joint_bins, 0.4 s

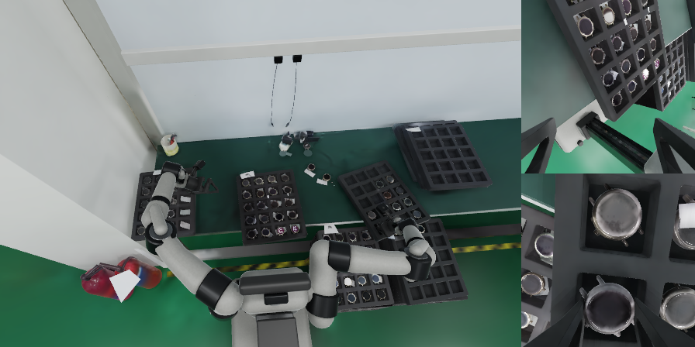R joints -28 96 -57 -85 51 12 -36, 268 -567 35, 25 11 -96, 40 -92 -1, 39. L joints -87 45 -87 -61 82 59 -61, 450 221 225, -4 -66 -75, -32 -71 63, 80. Camera -90 33 1316, 49 -3 -87, -9 -100 -1

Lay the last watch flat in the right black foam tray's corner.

129 126 129 130 126 127 127 144 128 128 128 128 128 128 128 226
